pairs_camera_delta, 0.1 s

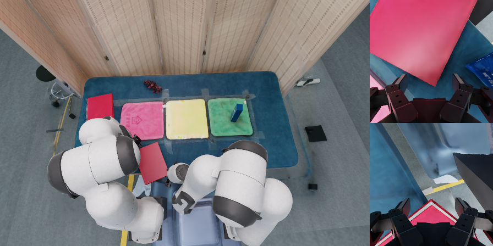R -84 303 1061, -25 30 92, -37 85 -37, 72. L -305 169 1115, 22 54 81, -63 71 -30, 72. Camera 1120, 0 -40 -92

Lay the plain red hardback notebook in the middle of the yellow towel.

R: position x=-7 y=-3 z=+8 rotation rx=+0.2 ry=-0.1 rz=+0.0 | L: position x=-5 y=-3 z=+13 rotation rx=-0.2 ry=-0.1 rz=+0.7 grip=+1
